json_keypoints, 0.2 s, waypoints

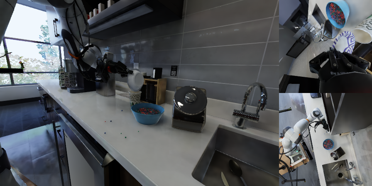R 591 -66 393, 7 -98 -21, 69 20 -70, 12. Camera -8 -443 433, 86 45 -23, 47 -88 3
{"arm": {"points": [582.7, 50.7, 418.2, 580.4, -69.6, 404.3, 602.5, -63.1, 381.8]}}

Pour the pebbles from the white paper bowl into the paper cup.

{"arm": {"points": [590.7, 70.1, 394.9, 589.0, -50.3, 391.9, 602.4, -48.4, 376.5]}}
